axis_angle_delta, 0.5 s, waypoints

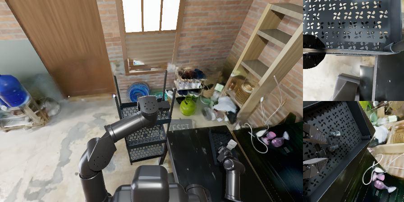R 414 -663 791, 49 -53 -69, -73 -69 0, 32. L 409 9 1201, 7 1 -100, -98 -17 -7, 4. Camera -91 13 1943, 69 -4 -73, -3 -100 2

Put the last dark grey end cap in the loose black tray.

right position: 0.0 0.0 -2.6; rotation: -0.31 0.68 0.66 0.2; gripper: 0.0
left position: 0.0 0.0 0.0; gripper: 0.0
